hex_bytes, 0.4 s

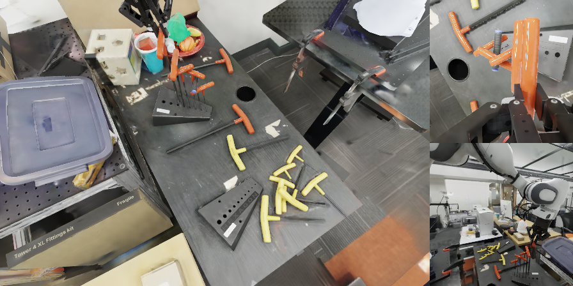R -132 394 504, 27 96 -9, -96 27 -1, 15. Camera 706, 0 89 45, 100 0 0

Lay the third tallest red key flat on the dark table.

6B085D78B7EF80C838FEE
